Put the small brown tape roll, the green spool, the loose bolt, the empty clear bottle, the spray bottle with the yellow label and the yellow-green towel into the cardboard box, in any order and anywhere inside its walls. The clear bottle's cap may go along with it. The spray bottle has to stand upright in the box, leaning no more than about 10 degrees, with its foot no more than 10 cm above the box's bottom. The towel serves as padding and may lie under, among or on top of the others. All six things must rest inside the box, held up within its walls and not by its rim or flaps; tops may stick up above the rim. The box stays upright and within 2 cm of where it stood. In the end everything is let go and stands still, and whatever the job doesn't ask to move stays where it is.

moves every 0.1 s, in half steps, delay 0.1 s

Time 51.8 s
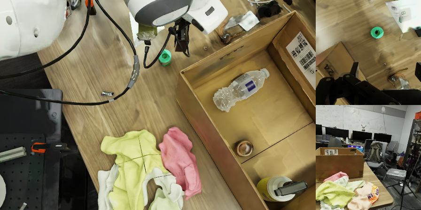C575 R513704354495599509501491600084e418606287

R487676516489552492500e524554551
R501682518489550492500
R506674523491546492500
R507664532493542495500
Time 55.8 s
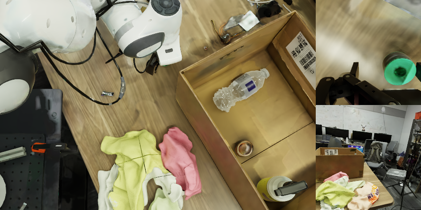C575 R503768357497600498551503586084e426631305

R515518510503498494500
R511514508
R507508505
R504500503
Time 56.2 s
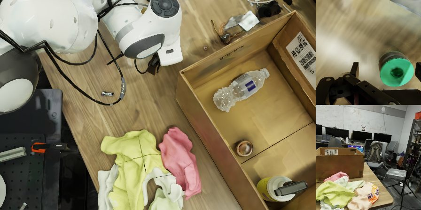C575 R505770359500600500550500586084e426634306

hold
R500494500
R498496498
R496498497
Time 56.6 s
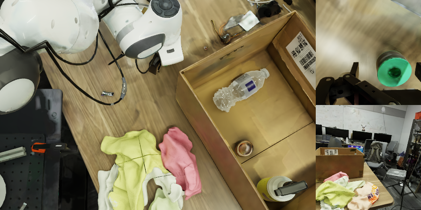C575 R505770359500600500550500587084e427634306

R496498497
R496498497
R496498497
R496498497
R496498497
R494498497500500502492
R494498497500500502492
R494498497500500502460
R494498497500500502460
